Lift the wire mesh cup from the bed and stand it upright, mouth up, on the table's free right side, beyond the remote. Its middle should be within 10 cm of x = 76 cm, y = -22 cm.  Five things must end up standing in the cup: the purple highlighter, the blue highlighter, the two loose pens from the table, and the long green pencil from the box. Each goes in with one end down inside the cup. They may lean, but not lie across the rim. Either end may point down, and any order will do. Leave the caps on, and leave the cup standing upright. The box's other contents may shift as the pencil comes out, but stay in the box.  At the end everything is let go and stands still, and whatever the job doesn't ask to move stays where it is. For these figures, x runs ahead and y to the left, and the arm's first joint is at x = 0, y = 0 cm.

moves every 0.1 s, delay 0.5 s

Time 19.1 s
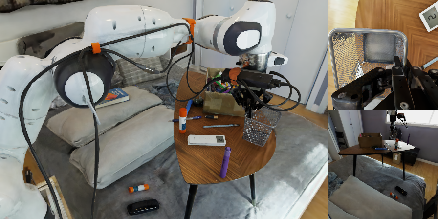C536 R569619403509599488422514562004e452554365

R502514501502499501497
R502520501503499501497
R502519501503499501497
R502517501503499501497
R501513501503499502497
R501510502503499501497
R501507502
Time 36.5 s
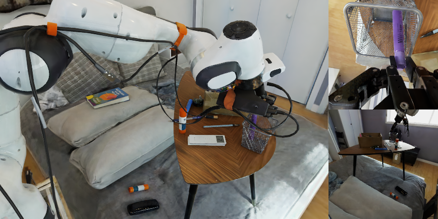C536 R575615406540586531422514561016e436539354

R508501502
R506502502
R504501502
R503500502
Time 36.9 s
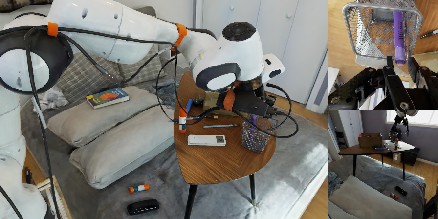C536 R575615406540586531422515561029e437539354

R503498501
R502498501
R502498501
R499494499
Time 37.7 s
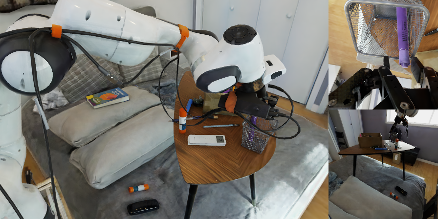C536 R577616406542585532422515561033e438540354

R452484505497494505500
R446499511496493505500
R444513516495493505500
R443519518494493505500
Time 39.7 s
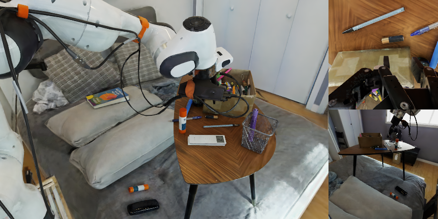C536 R539621430524591535408509539033e421532355

R471516504496498500500
R473515503496498500500
R478514501496499500500
R484513499497500499500
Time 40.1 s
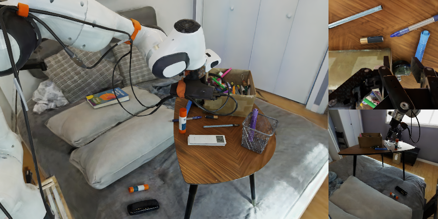C536 R530625436520592534406508533033e419532356

R488512497497501499500
R491512496497501499500
R492512496497501499500
R494510497
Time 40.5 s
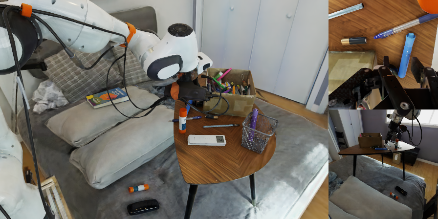C536 R523630440517593533404507529033e419531356

R495511497
R495511497
R496509496
R496507496
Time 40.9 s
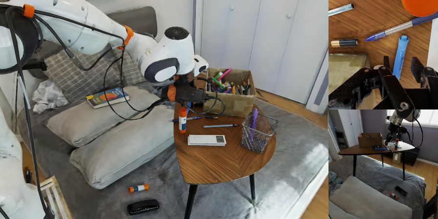C536 R521633441516593533404507527033e419532357

R496505495
R496503495
R495503495
R495503495
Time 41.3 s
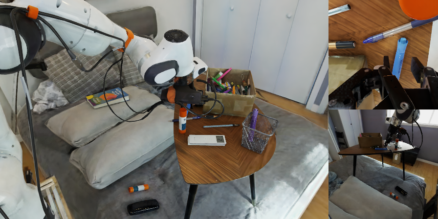C536 R520635441516593532404507527033e419532357

R495502496
R496500496
R497498496
R499497496
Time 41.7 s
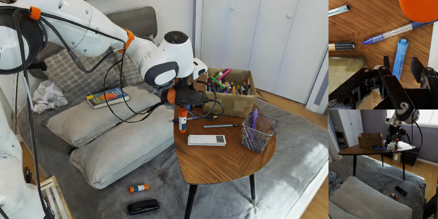C536 R520636441516593532404507527033e420532358

R499497496
R499498498
hold
hold
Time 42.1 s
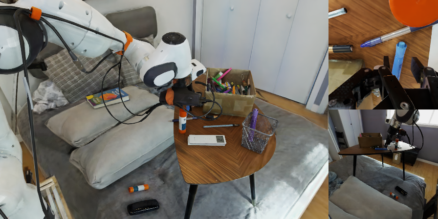C536 R519637441517594531404508527033e419532358

hold
hold
hold
hold
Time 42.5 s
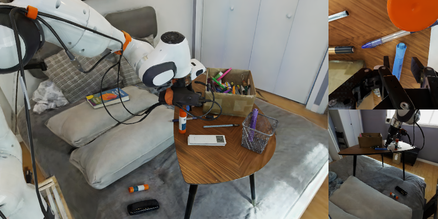C536 R519636440518594530404509528033e419532357

R501506503500501500507
R501511506500502500507
R502517508500501500505
R503522508
R505522507
R506519506
R506513505
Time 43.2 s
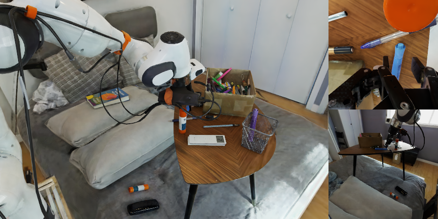C536 R519637440518594530405509529038e419532357

R505507505
R505504504501500500461
R505502504501500500461
R505502504501500500464
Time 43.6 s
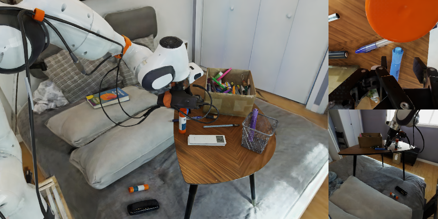C536 R518641441518594530405509529040e420532359

R505502504501500500473
R504502504501500500483
R504502504501500500485
R504502504501500500485
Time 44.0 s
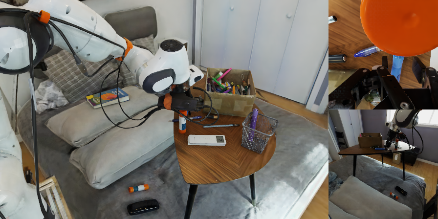C536 R518643442517594530405508529032e421533359

R503502503501500500485
R502502503
R501502501
R501502501
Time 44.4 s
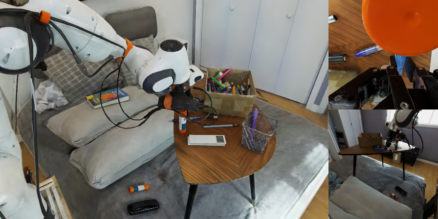C536 R519643442518594530405509529016e421533359

R500502500
R500498499
R499494498
R499479496499500500490
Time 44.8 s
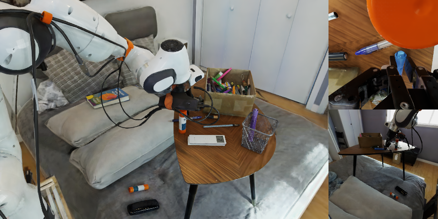C536 R519643443518594530405509529015e422533360

R499463494499499500490
R504443489495496499490
R508426483491493498490
R513416476487491497490
R514415473484489496490
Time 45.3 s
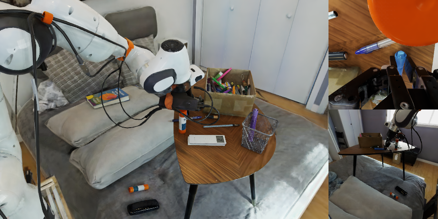C536 R520643443518594530405509530015e422533360

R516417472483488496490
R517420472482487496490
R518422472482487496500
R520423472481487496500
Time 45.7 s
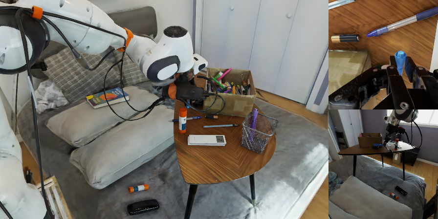C536 R523630443519594529404511525015e420532358

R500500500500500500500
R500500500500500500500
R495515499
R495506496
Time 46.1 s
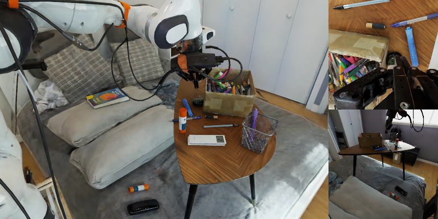C536 R529606438521596518403519512000e418531356

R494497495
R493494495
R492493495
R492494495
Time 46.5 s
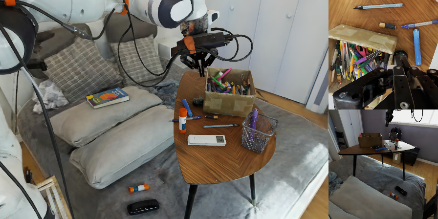C536 R532597436522596514403522506001e419532357

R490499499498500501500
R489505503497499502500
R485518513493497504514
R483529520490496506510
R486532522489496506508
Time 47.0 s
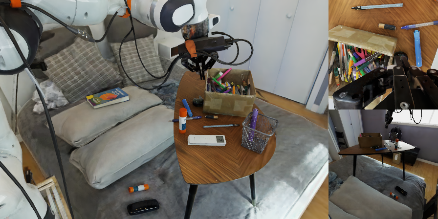C536 R532599437522597513402521506001e420532358

R490534525488495506508
R494534526487495506510
R495534527487495506507
R496534529486495506508
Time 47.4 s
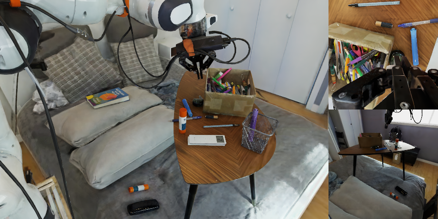C536 R529600439520597512402520503008e420532358

R496535530486495507509
R496534530487495506507
R498534527488496506506
R500531522489497504506
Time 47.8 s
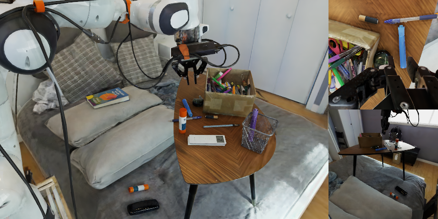C536 R523611447514599504401514495021e425536364

R502527516490498503505
R503522512492498502500
R504518507493499502500
R505514503494500501500
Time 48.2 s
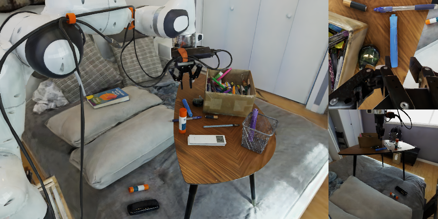C536 R519621456507600494401506488030e432543372

R505512501495500501500
R504510499495500500500
R503509499496500500500
R503507498496500500500
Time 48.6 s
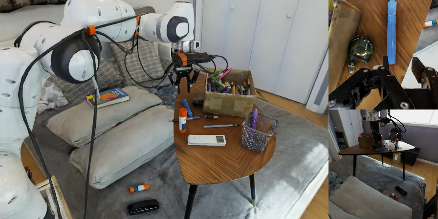C536 R517630461504599488401502484036e437550379

R503507498496500500500
R504508497496500499500
R504507497496500499500
R504505497497500499500
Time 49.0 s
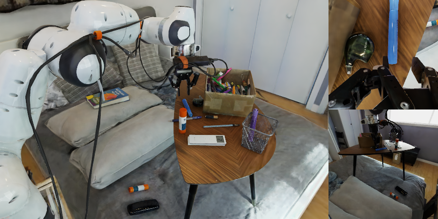C536 R518634463502599486401500483036e438553381

R504503498497501499500
R504502498497501499500
R504501498497501499500
R504501498497501499500
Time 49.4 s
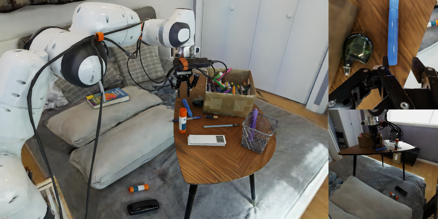C536 R518636463502599485401499483036e439553382

R503501498
R501501498
hold
hold
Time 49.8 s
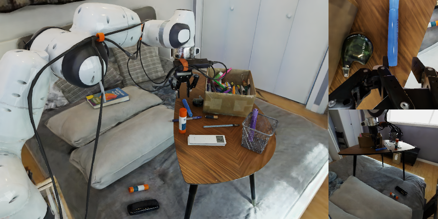C536 R518637463502599485401499483036e439554382

hold
hold
hold
hold
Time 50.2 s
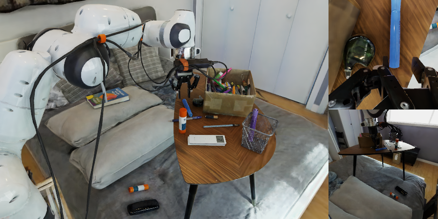C536 R518637462502598483401500483036e440555383

hold
R501504501500499500500
R502508502500498499500
R503515502
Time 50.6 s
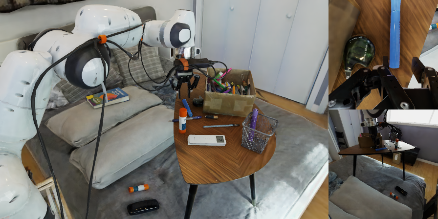C536 R518637462502598482401499484036e440555383

R503521502501497499500
R504521502502497499500
R503520501502498499500
R503515500
R503511499
R503507499
R503505499
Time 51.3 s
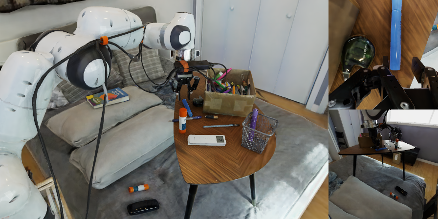C536 R519640462502598481401499483036e440556384

R503504499502499499465
R503504499502499499465
R502503498501499499468
R501501497501499500478
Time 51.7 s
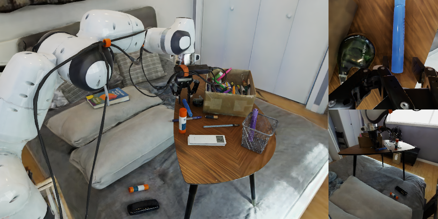C536 R519644463502598481402499482036e441557384

R500501497501499500483
R500501497500499500483
R499501497500499500483
R498501498
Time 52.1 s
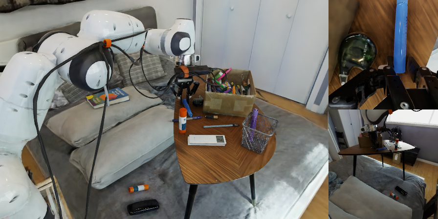C536 R519645463503598482402500482021e441557384

R498501498
R498501498
R499501498
R499497499
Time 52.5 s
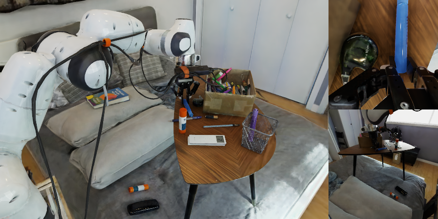C536 R520645463504598483402501482018e441557384

R499493499
R499479500
R499464500501500501490
R502443498504502501490
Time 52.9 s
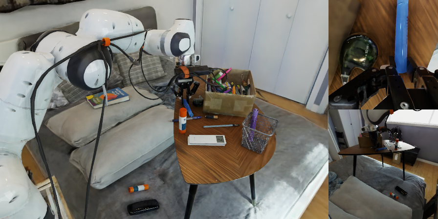C536 R520645463504599483402501481018e441556383

R505426496507504501490
R507417494512505502490
R507414492514506502490
R507415490516506503490
R506418490516506503490
R509421488519507503490
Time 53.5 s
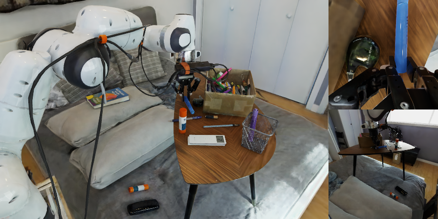C536 R521638462505599485402502481018e440554382

R512424487521507503490
R517433482523508503490
R523440480525508502490
R526456479526508501490
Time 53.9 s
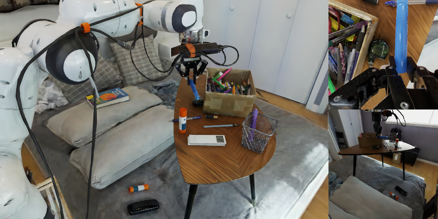C536 R526614458506600498401506488018e437547374

R527468478525508501490
R517481485519506501490
R517487484519506500490
R518489485520506500490
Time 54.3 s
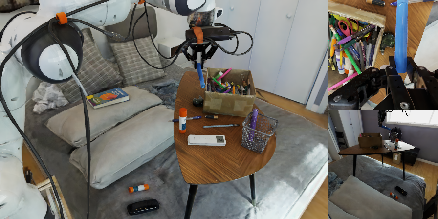C536 R532594451505598517400506498018e434541366

R514490488517505500490
R518490482518505500490
R521489481520506499490
R518489486518505499490
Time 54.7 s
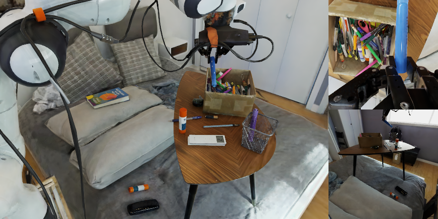C536 R542585442507592538400504508018e432538358

R521489482518505499490
R523488482519505499490
R521487485518505498490
R524488483518505498490
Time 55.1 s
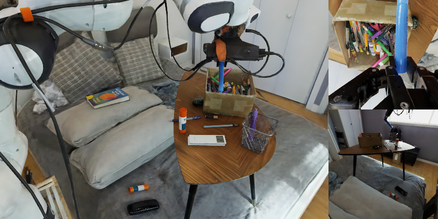C536 R549585435510585552401502516018e431536354

R526488482519505498490
R526488485518504498490
R530488483519504498490
R534489483519504498490
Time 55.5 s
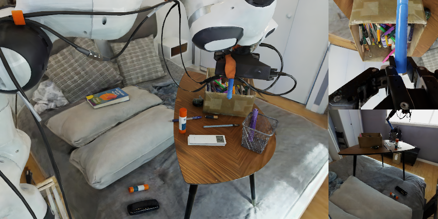C536 R557586426515574565403499524018e431535350

R535489484519504498490
R537489483519504498490
R536488485519503498490
R534486488518502497490
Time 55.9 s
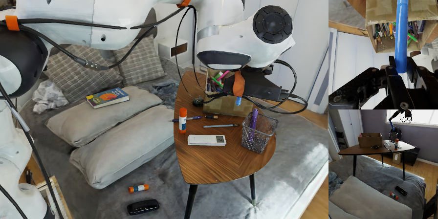C536 R564586417521563575405495531018e433536346

R529483495515501497490
R525481500513499497490
R521479503512498497490
R519478505511497497490
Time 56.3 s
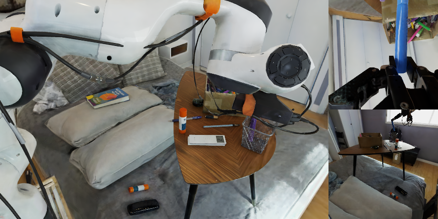C536 R573587407527551582408489537018e437538343

R517479505511497497490
R515480506510496497490
R514480507509496497490
R513480508509496496490
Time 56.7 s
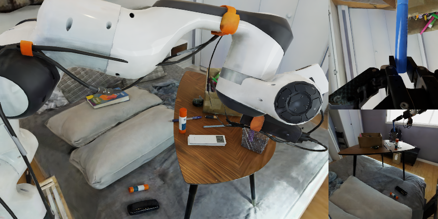C536 R580589400533542585410485542018e441540341

R513479508509496496490
R513479508509496496490
R511479510508496497490
R509479512507495497490
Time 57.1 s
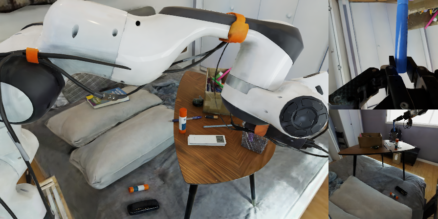C536 R583589398535537586411483543018e443541340

R507479514506495497490
R506479514506495497490
R505479514506495497490
R505479514506495497490
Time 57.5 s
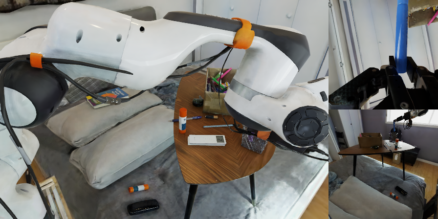C536 R585589396536534587412482544018e444543339

R506481511504496497490
R507484506503498497490
R505487503502499497490
R503492500
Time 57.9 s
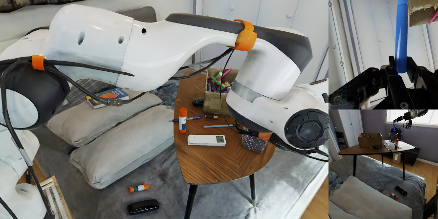C536 R586589396536533587412481543018e445543338

R501496499
hold
hold
R498501501
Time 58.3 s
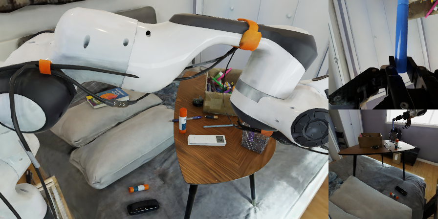C536 R587585399533529590410481539018e447545338

R498501501
R498502500
R498502500
R498502500
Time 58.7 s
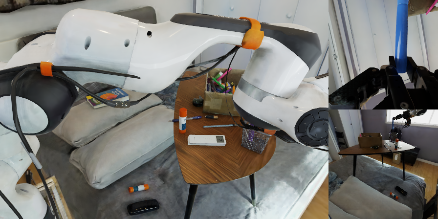C536 R587584399533528590410482539018e448545338

R498502500
R498502500
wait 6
R499505499
R499511499
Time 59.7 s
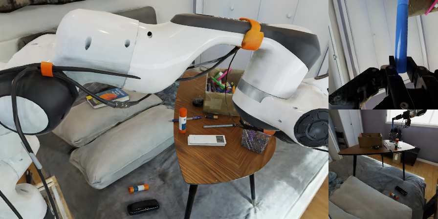C536 R587584399533528590410482539018e448545338

R500526499
R501538499
R503533498
R505538498499501499490
R506541498
R507533498
R507535499
R507536499
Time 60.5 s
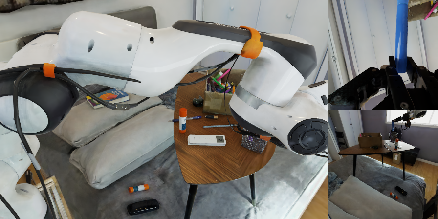C536 R586591399533528590409482538018e448545338

R507535499
R507533500
R508525500
R508517500499500499490
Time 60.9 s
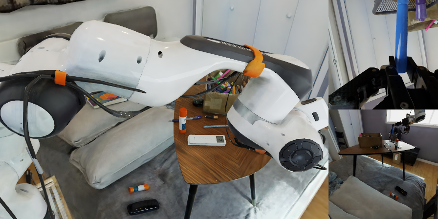C536 R585601399533528590409483539018e450547338

R508510500
R507505501
R508503501500501499515
R508502501500501500515
